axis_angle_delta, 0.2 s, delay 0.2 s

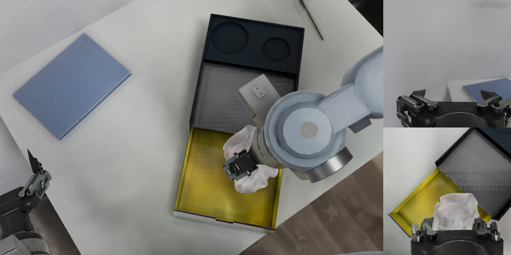R 289 -161 116, 21 0 -98, 0 -100 0, 71. L 537 206 107, 95 -14 -28, -15 -99 2, 103. Camera 135 63 931, 30 -20 -93, -56 -83 0

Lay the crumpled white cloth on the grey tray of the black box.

right position: 3.6 -2.5 0.4; rotation: 0.12 0.55 0.83 0.2; gripper: 5.5
